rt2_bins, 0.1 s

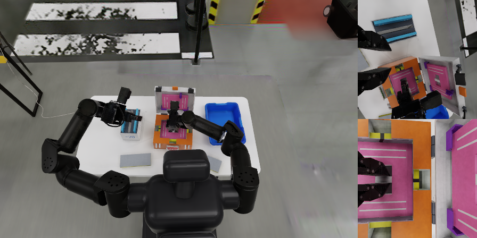R 487 22 87, 20 -2 -98, -8 -100 1, 14. L 451 224 325, 40 -29 -87, -39 -91 12, 36. Camera -129 30 1339, 49 -3 -87, -3 -100 2

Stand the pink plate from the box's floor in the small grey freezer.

0 129 127 133 128 127 128 255 128 127 129 128 128 128 168
